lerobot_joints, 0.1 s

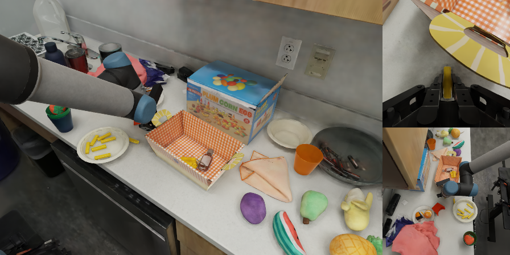R joints -176 -65 108 -141 -109 67, 593 102 28, 16 -31 -94, -89 -45 0, 12. Camera 105 -404 672, 60 43 -68, 58 -82 0
{"j1.pos": -175.5, "j2.pos": -64.8, "j3.pos": 107.8, "j4.pos": -140.8, "j5.pos": -108.5, "j6.pos": 66.6, "grip.pos": 14}

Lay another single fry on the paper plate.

{"j1.pos": -173.5, "j2.pos": -70.1, "j3.pos": 106.0, "j4.pos": -132.1, "j5.pos": -109.1, "j6.pos": 71.4, "grip.pos": 0}
